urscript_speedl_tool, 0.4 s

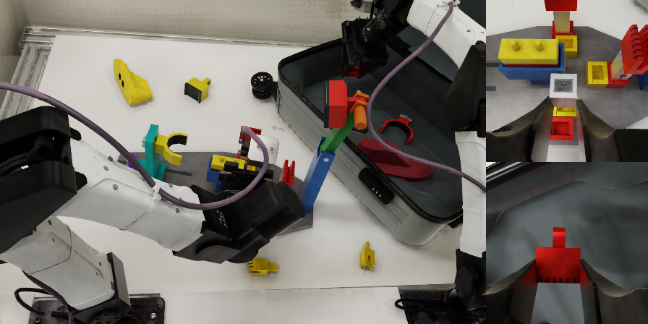R 336 606 822, -17 88 45, 97 8 22, 40. L 82 616 450, 12 37 92, 99 -2 -12, 22. Camera 710, 10 76 64, 99 -13 0

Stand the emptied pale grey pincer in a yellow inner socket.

speedl(in_tool([-0.021, -0.008, 0.052, 0.03, 0.04, 0.02]), a=5) # right
rq_move(255) # right
speedl(in_tool([0.000, -0.001, -0.001, 0.00, 0.00, 0.00]), a=5) # left
rq_move(255) # left
